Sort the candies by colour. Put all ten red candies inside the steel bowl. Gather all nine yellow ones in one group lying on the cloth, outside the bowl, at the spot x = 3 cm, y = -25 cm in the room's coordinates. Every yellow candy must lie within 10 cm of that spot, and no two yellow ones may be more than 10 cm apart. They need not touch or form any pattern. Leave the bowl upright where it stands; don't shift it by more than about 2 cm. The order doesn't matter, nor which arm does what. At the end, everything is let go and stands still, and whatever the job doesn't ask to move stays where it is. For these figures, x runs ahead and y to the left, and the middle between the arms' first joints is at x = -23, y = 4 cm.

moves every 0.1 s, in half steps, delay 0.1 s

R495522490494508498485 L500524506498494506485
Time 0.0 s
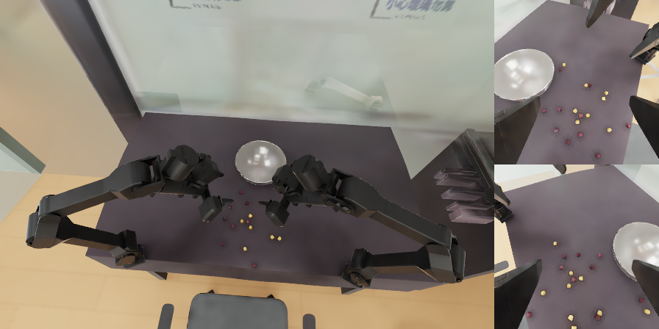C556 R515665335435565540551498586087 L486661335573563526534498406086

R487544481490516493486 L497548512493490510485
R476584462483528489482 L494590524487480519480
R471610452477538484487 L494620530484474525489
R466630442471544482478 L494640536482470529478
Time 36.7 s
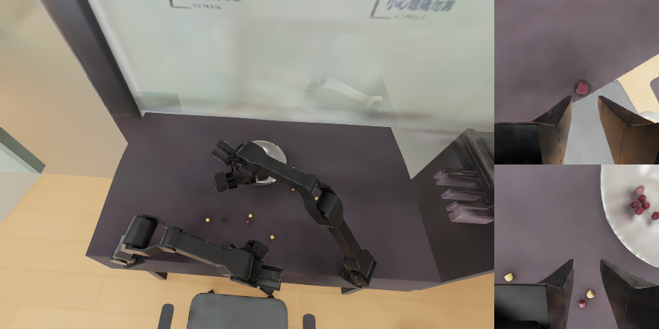C556 R492708362490597523594502533025 L507727295518595527583501444025

R411550416508470501500
R411556418508470501500
R421558428508472503500
R428558437508474503500
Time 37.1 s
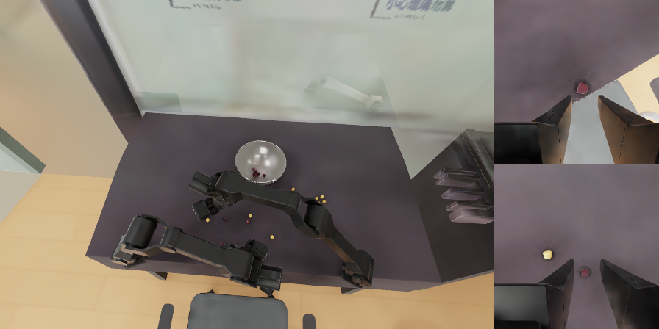C556 R474718344484595525585501552025 L507727295518595527583501444025

R451550461506480502500
R469542480504486500500
R486522495502494500500
R496508500
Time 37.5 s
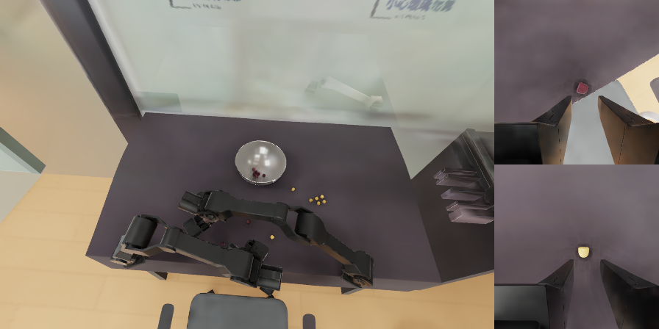C556 R466727337480594526578500562025 L507727295518595527583501444025

hold
hold
R496512504
R493526508
R493534508
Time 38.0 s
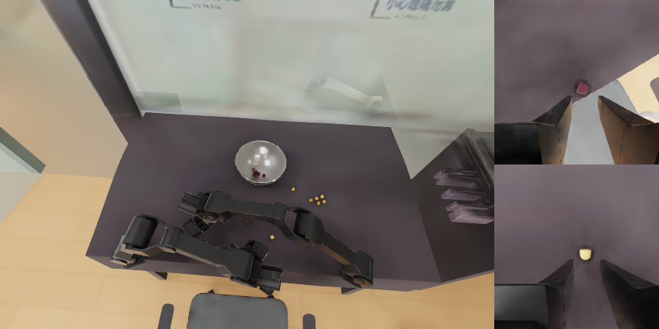C556 R465729338479594526578500563025 L507727295518595527583501444025

R493536510
R496524506
R496516504
R498508502500500500484 L504512504
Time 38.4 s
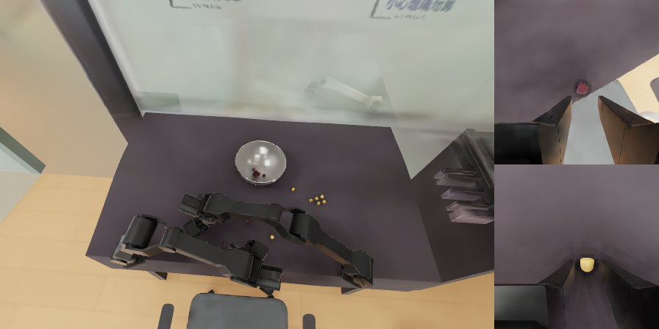C556 R464735339480594526578500562025 L507727295518595527583501444025

R500502502500500500484 L505526508
R502496498 L505532508
R504490496 L505534508
R526472494498504498500 L506526506
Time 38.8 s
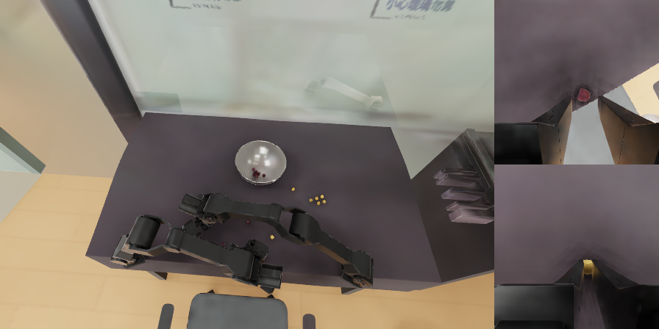C556 R464735339479594526578500562008 L507732296518595527583501444025

R549458491498508498500 L504516504
R588460500498512500500 L502506502500500500484
R620470508498514500500 L500502500500500500484
R635486513498514498500 L498496498500502500495
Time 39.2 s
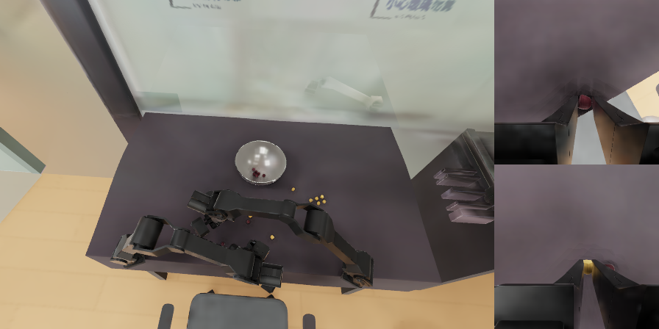C556 R476727339482595526581500558008 L508735297518595527583501444010

R635492515498514498500 L498488496
R635500517498514498500 L499464516500504500500
R635500519496514498500 L498442536500506500500
R637504519498514498500 L503426576500508500500
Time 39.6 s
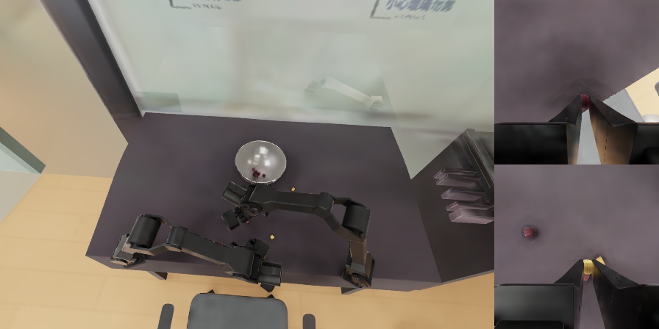C556 R503725343485595527587500549008 L508730299518595527582501443007

R635506519498514500500 L507424605502510500500
R635510521498514500500 L510428623502510498500
R635510523498514498500 L512436625502512498500
R633514523498514498500 L513444627502512498500
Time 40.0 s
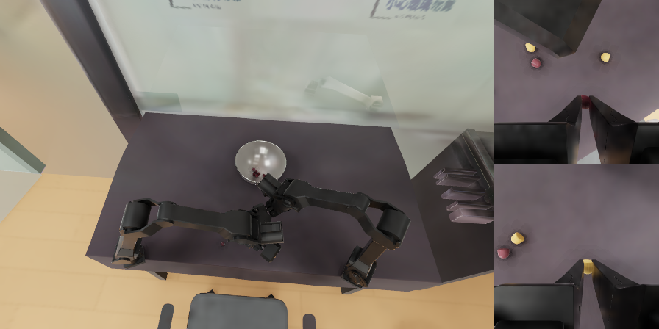C556 R531725347489596527592500540008 L509716320520594526578501437007

R633516523498514498500 L513448631502512500500
R627522523498514498500 L513456635502510500500
R621524524498512498500 L515464635502510500500
R593530522498510500500 L517480637502512498500
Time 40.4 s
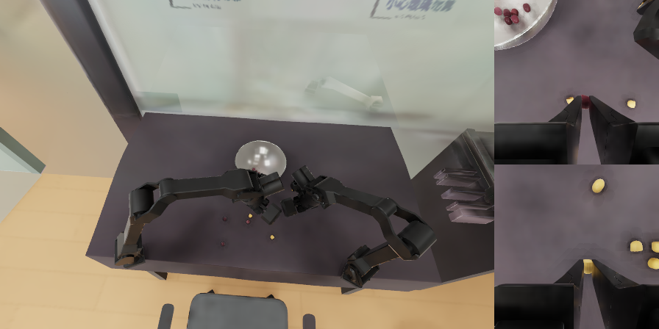C556 R557729352493596526595499531008 L512706346522594525573501432007

R565534518500508500500 L515494637500512500500
R529530510 L515522631500512500500
R512522507 L515544627502510500500
R500510504 L513570599502510500500
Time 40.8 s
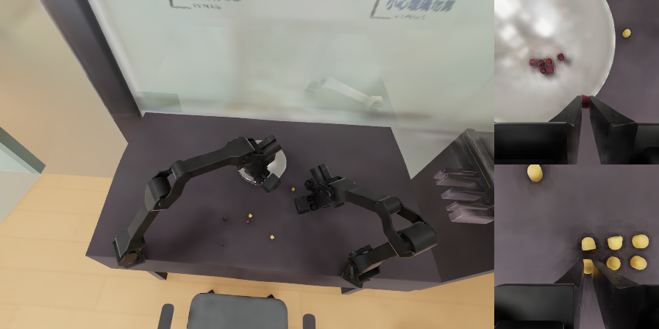C556 R568734355494596526597499526008 L514708374524594523568501426007

R500504500 L511586575502510500500
L507574545500508500500
L504554526
L501526512
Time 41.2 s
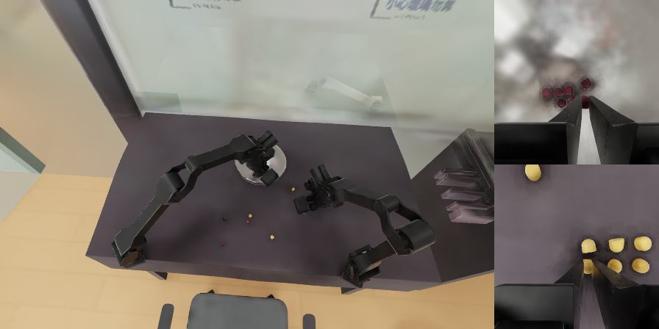C556 R568735356494596526597499526008 L516723387525594522563501422007

L502508504
hold
hold
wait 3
R500498498498502500517 L500494496500502500518
